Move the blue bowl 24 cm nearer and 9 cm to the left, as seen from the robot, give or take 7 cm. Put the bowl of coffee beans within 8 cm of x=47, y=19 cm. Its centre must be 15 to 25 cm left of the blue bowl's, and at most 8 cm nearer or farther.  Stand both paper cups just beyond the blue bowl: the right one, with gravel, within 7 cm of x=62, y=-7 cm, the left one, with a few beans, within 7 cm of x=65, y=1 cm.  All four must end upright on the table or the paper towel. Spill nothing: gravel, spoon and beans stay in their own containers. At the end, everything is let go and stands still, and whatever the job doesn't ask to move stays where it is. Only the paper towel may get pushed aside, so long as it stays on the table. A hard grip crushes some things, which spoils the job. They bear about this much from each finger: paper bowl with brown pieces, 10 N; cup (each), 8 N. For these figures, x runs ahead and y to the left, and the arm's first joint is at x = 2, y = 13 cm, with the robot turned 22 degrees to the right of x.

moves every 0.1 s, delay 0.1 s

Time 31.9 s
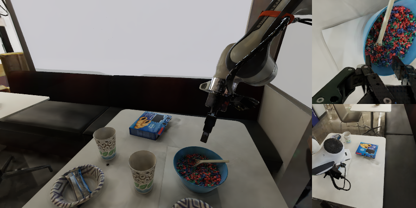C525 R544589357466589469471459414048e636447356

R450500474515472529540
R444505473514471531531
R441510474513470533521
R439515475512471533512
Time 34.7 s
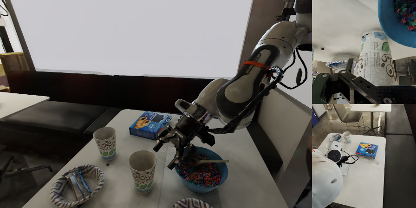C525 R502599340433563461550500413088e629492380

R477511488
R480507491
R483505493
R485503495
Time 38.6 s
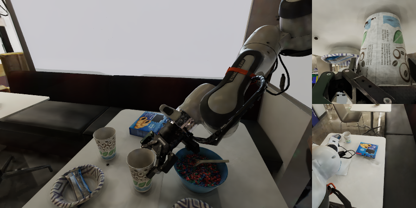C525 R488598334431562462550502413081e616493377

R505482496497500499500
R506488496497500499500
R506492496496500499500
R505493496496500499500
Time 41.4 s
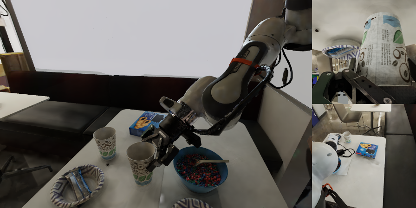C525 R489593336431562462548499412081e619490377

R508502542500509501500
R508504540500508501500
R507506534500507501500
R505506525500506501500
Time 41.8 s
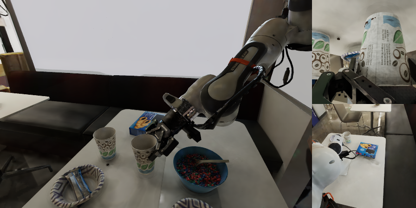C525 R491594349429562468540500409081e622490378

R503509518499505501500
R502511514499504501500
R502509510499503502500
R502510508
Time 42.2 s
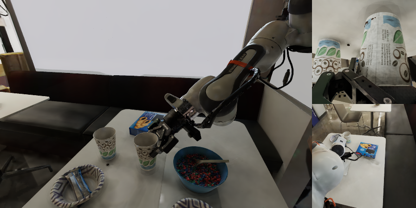C525 R492597353428563470537499407081e624492379

R502509506
R503510505
R503508504
R504507505
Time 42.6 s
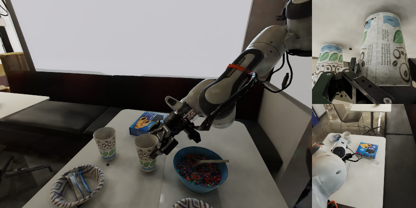C525 R492600354428562470536498407081e624495379

R506506505
R508506505
R507504505
R506503504
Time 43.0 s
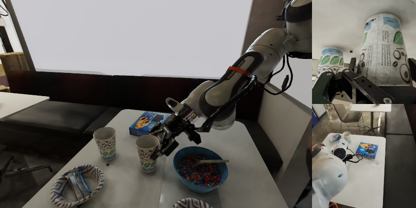C525 R493602355427562471536498407081e625497380

R504501502
R504501501
R504501501
R503501501
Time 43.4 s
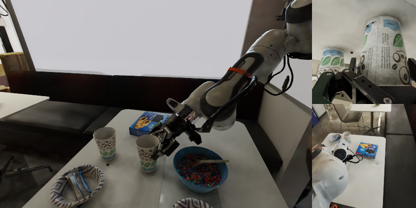C525 R493602355427562471536498407081e626497380

R503500501
R502499500
R501498499
R501498498
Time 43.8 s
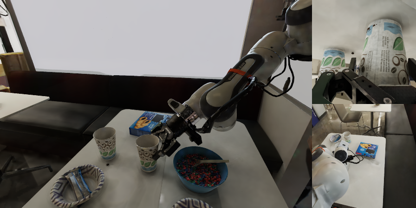C525 R494603356426561471536500407081e627499380

R500498498
R500498498
R500498499
R500498500
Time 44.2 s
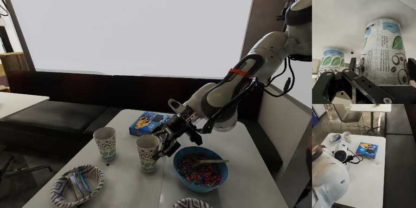C525 R494602356426561471536500407081e627499380

hold
hold
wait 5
R501500499500500499507
R501500500500500499507
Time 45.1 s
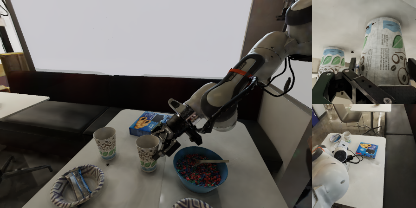C525 R494602356426561471536500407083e627499380

R501500500500500499505
hold
hold
hold
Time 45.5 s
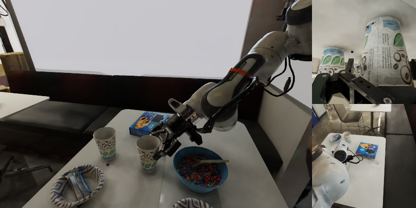C525 R494602356426561471536500407088e627498380

hold
hold
hold
hold
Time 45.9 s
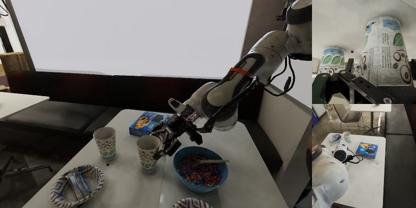C525 R494602356426561471536500407088e627498380

R505501499
R510501499
R520499504
R530497509
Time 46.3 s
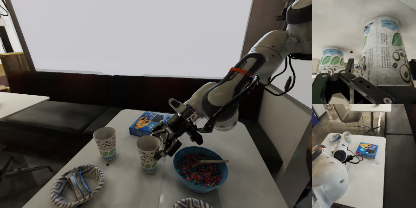C525 R495602355426561471536499407088e629497380

R537488517
R541480520
R527469533502496501500
R510459544502494502500
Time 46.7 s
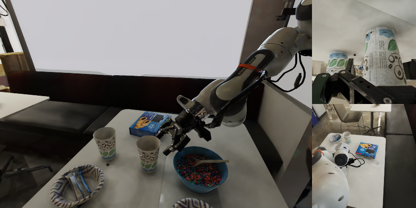C525 R505598362427562472534497406088e638494381

R479464552502492503500
R454473557502491503500
R429491551502491504500
R412505544501491505500
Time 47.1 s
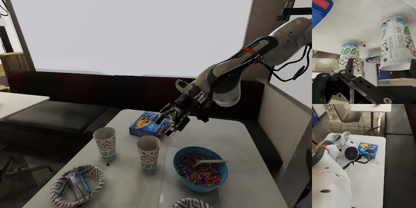C525 R500587377429563467540498409088e641493380

R406522523500492505500
R407534506498493505500
R424538495498494505500
R441537493498495505500
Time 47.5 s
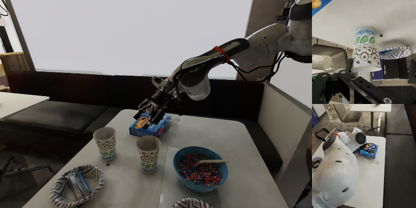C525 R475589378431561461548499412088e624501380

R465531500499497504500
R483523508499499503500e483526493
R494517512e493517497
R500513512
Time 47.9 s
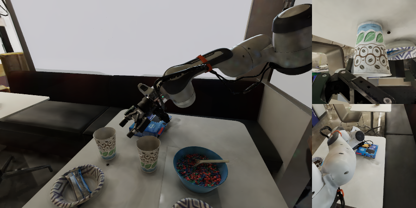C525 R466594376431560459550499413088e614508377

R501513510
R501513507
R501513505
R500511503
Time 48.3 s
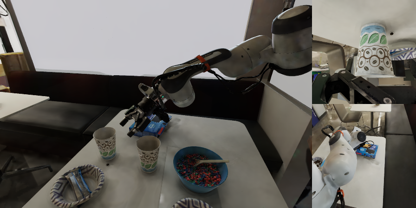C525 R467595378430559459550500414088e614509377

R500507501
R499503500
hold
R499498500
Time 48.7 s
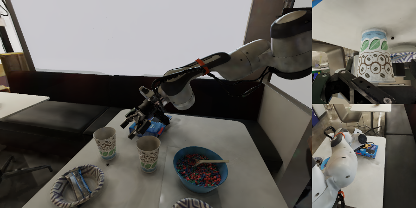C525 R467598378430558459550500414088e614512377

R499497500
R500497500
R501498500
R501498500
R501498500
R501498500
R501498500
R501498500
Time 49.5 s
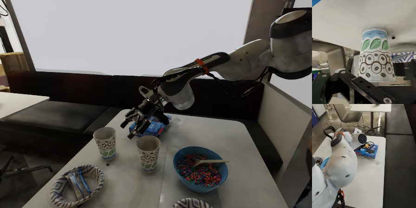C525 R466597379430559459550500414088e613511377

hold
R501500498
R501500498
R501501498
R501501498
R502501499
R502500499
hold
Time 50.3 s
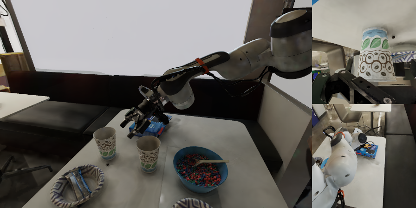C525 R466597378430559459550500414088e613511376

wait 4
R495505497
R489510494
R479515488
R472518486
R470518489e467511484
R470516492e467510483
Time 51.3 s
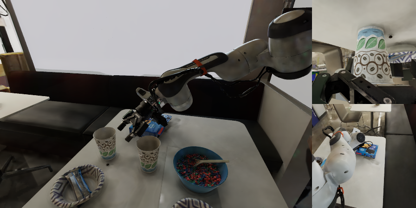C525 R463599373432559457552498414088e609512375

R472514496
R475511499503501502500
R478509501503501502500
R481509502503501502500
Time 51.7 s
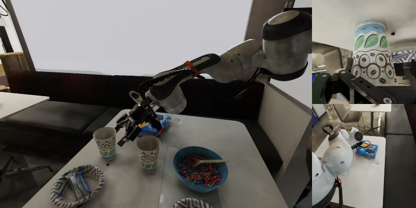C525 R457600370432559457551497414088e603512372

R484509502502501502500
R485510501e482505489
R485511500e482504488
R484511500503501502500
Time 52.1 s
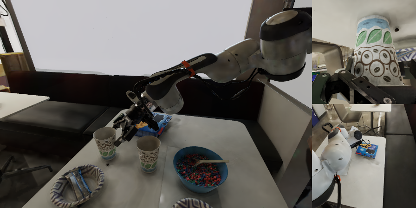C525 R454600369431558457551496414088e600512370

R487509501504500501500
R490508502504500501500
R493508504504500501500
R494508505503500501500
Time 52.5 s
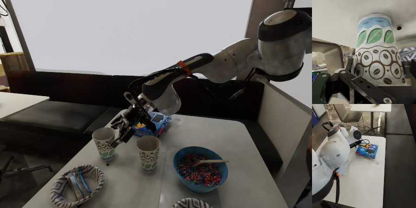C525 R452600368431558457550497414088e598512369

R495508505503500501500
R495508504503500501500
R495508502
R496506501
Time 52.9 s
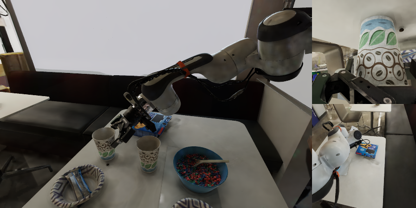C525 R452602369431559458551498414088e597512368

R497504501
R498502501
hold
hold
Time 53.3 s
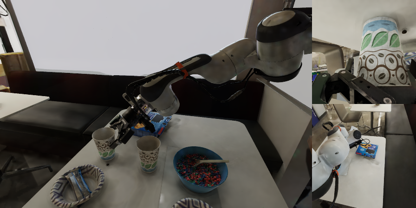C525 R451602370431559459551500414088e596513367

hold
hold
hold
R500498499
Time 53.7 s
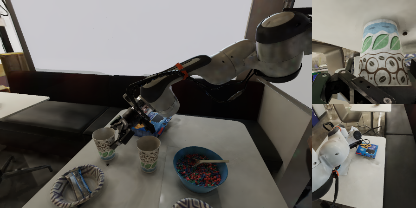C525 R451603370431559459550499414088e596513367

R499497499
R499497499
R500497499
R500498499
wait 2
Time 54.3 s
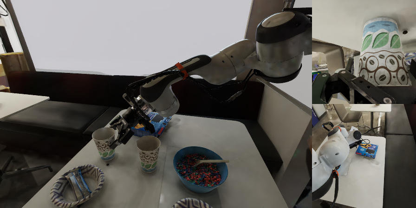C525 R450602369430559459550499413088e596513367

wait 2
R499500499
R497500497
R495500496
R494500496
R495501497501500500493
R495501498501500500493
R496502499501500500495e493497495
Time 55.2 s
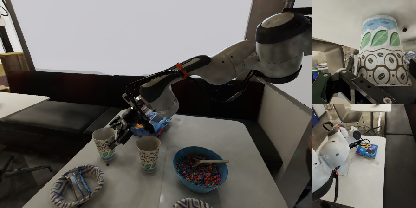C525 R450602368430558459550499414081e596514367

R496502499e493496495
R496502500
R497502501
R498503501
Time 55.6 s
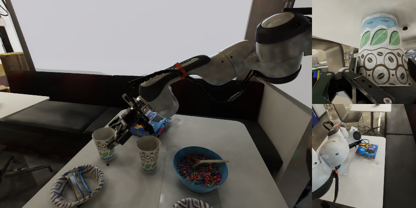C525 R449602368429557458550499414081e595514367

R500503501
R501502501
R502500502
R501494501
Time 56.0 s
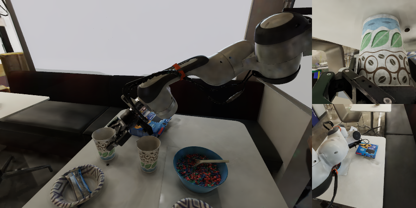C525 R448603368429558459550500413081e594513366

R501488500
R501483499
R502480497
R503477495
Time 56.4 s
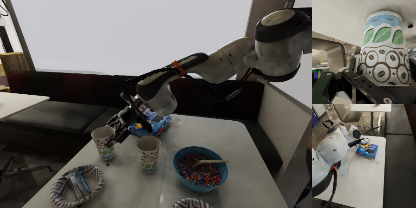C525 R447599370429558460550502413081e593511366

R505475493
R506481492498500498500
R508487493497500497500
R509494493497500497500
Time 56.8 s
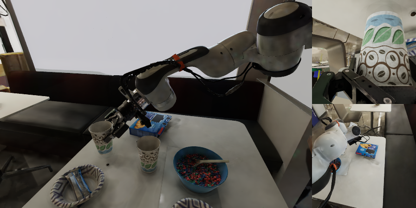C525 R446593370429558461550503414081e593508366

R509498494497500498500
R509500494497500498500
R509499494497500498500
R508498495497500498500
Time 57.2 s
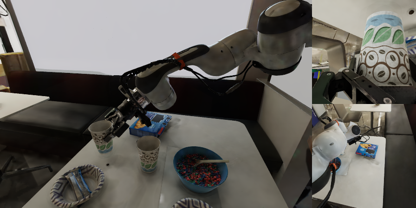C525 R447594369430559460550501413081e594507366

R505497497
R503496498
R501497498
R499498498
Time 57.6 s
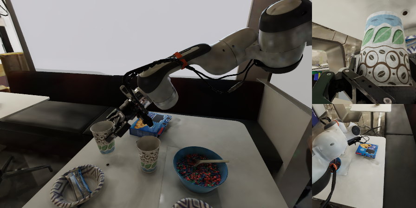C525 R449593368430559459550499413081e595506367

R498499499
hold
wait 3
R498500501
R498500501
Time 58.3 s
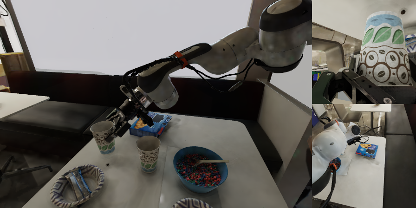C525 R449593368431559459550499414081e595505367

R498500501
R498501501
R498501501
R499501501
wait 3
R506499504
R513495509
R524490516
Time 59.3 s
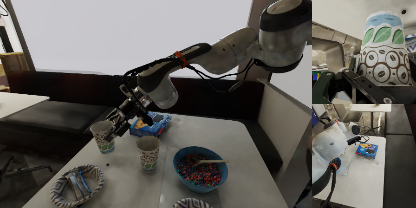C525 R449593369430559459550499413081e597505368

R535485520
R538485516
R545484513
R549484509502497500500
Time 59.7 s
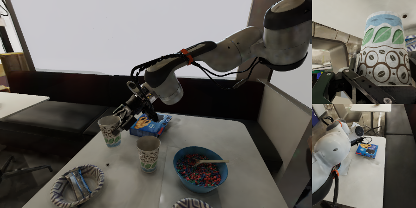C525 R456590377429558460548498412081e603503372

R552485507503497500500
R556487503503497499500
R559490500503497499500
R560492497503497499500
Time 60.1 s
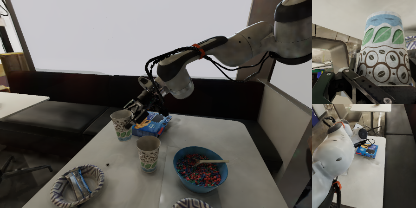C525 R469586381429557459548497412081e615499377

R560494494503497500500
R561496493503498500500
R559497492504498500500
R559498492504499500500
